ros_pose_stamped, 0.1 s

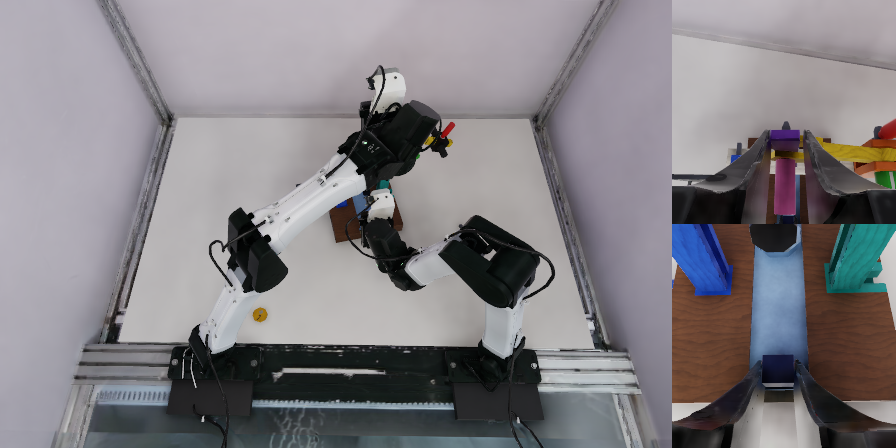R 351 -42 52, 92 20 -34, 21 -98 0, 20. L 430 -30 329, 94 23 -26, 23 -97 -2, 20. Camera -185 27 990, 49 1 -87, 1 -100 -1
right_pose: {position: {x: 0.3514, y: -0.0417, z: 0.0516}, orientation: {x: -0.815, y: -0.086, z: -0.570, w: 0.063}}
right_gripper: {position: 0.0200}
left_pose: {position: {x: 0.4304, y: -0.0296, z: 0.3292}, orientation: {x: -0.791, y: -0.086, z: -0.601, w: 0.081}}
left_gripper: {position: 0.0199}

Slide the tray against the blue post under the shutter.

right_pose: {position: {x: 0.3514, y: -0.0417, z: 0.0516}, orientation: {x: -0.815, y: -0.087, z: -0.570, w: 0.063}}
right_gripper: {position: 0.0438}
left_pose: {position: {x: 0.4304, y: -0.0295, z: 0.3294}, orientation: {x: -0.791, y: -0.086, z: -0.601, w: 0.081}}
left_gripper: {position: 0.0000}
